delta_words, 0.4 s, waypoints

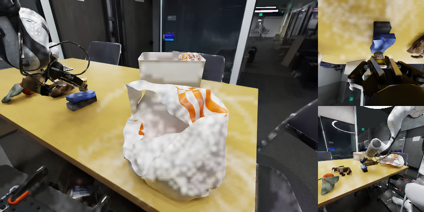R -346 242 667, 38 67 63, -86 0 51, 41. Camera 336, 1 46 89, 100 -1 0

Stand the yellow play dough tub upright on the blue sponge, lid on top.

R left 3 down 10 near 1 tipaway 0 close 40
